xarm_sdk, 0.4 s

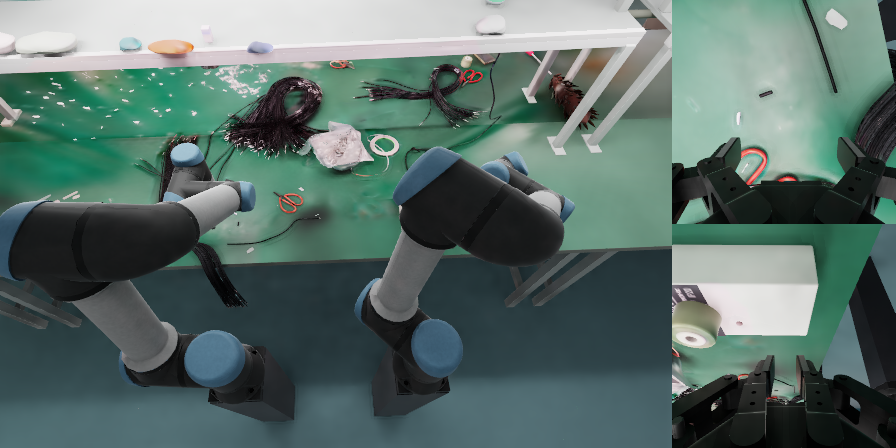R 435 -316 131, 3 71 -70, -100 3 0, 21. L 480 346 81, 1 0 -100, -94 34 -1, 85. Camera -182 -23 1049, 53 -1 -85, -4 -100 -1
right.set_servo_cartesian([435.3, -315.6, 131.5, -179.7, 45.3, -91.6])
right.set_gripper_position(211)
left.set_servo_cartesian([480.0, 346.4, 80.7, -179.6, 0.1, -110.0])
left.set_gripper_position(849)

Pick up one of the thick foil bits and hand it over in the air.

left.set_servo_cartesian([480.9, 357.9, 60.7, -180.0, 0.0, -114.4])
